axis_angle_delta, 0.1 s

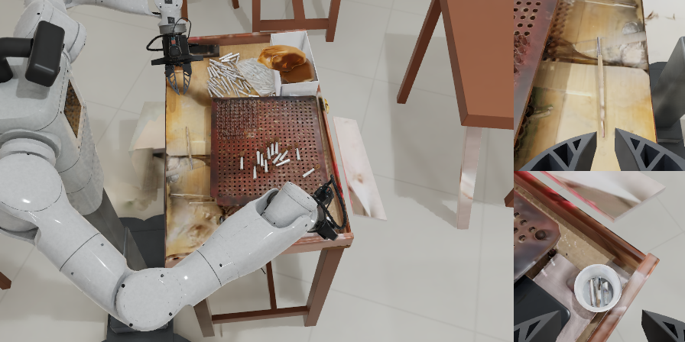R 577 -147 137, 42 33 -85, 62 -79 0, 50. L 247 327 125, 3 -67 -74, -100 -4 0, 22. Camera 366 -681 1203, 6 55 -84, 99 -10 0

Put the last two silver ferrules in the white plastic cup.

right position: -0.4 -0.3 0.9; rotation: -0.67 -0.05 0.74 0.2; gripper: 5.0
left position: 0.0 0.0 0.0; rotation: 0.45 0.88 0.17 0.1
